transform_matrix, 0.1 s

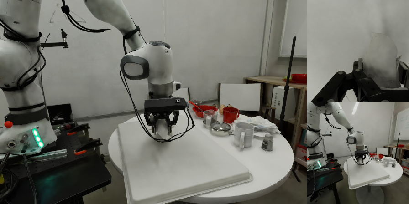R 430 -251 139, 7 12 -99, -84 54 1, 52. Camera 63 -800 459, 50 82 -28, 84 -53 -5
matrix: -0.532 -0.844 0.070 0.430 -0.835 0.536 0.121 -0.251 -0.139 0.006 -0.990 0.139; gripper: 0.052

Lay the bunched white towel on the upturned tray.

matrix: -0.525 -0.849 0.051 0.400 -0.846 0.528 0.080 -0.276 -0.094 -0.001 -0.996 0.124; gripper: 0.014
